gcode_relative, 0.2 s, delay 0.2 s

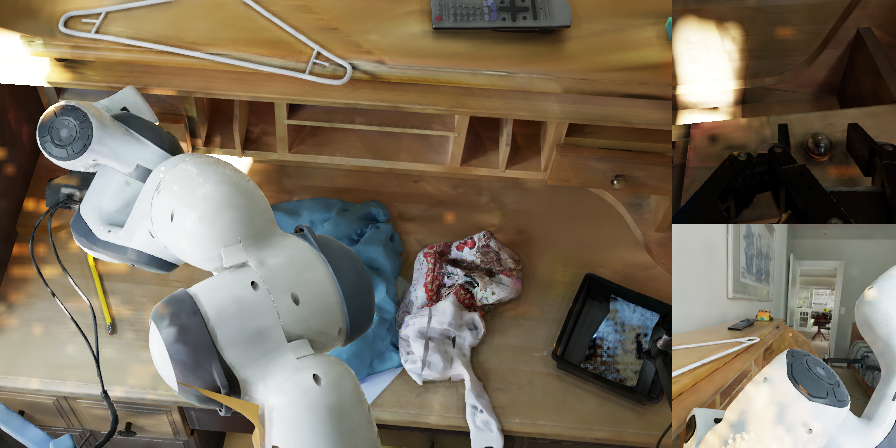R 609 535 196, 55 17 -82, -16 98 10, 43. Camera -188 -26 1352, 54 14 -83, 26 -97 0

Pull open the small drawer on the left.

G91 G1 X0.0 Y0.0 Z0.0 A0.2 B0.1 C0.1 S0.0
